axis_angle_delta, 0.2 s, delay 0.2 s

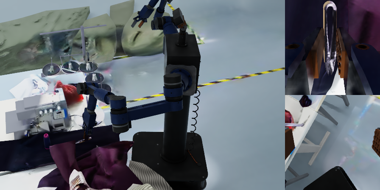R 246 -513 463, 56 -4 -83, -55 -76 -34, 75. L 508 289 115, 22 13 -97, -50 87 1, 13. Base. Camera 146 1747 1417, 2 -83 -56, -100 -2 0

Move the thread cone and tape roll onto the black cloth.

right position: 0.0 0.0 0.0
left position: -3.5 -5.3 9.1; rotation: 0.32 0.02 -0.95 7.4; gripper: 0.0
base: 0.0 0.0 0.0
